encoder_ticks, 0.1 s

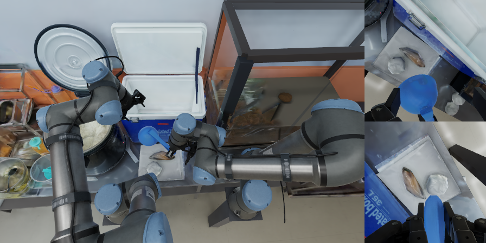R joints -12 -75 -130 -55 87 197, 222 45 359, 9 16 -98, -87 50 0, 26. L joints -72 -58 -115 -91 76 -24, 338 207 525, 18 -21 -96, 62 -74 27, 88. Camera -164 24 1234, 54 -3 -84, -3 -100 2
1913,1200,564,1421,3037,4290,26,1227,1385,743,1016,2912,1778,88

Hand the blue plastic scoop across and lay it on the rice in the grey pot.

1913,1200,564,1421,3037,4290,0,1150,1371,730,998,2926,1632,88
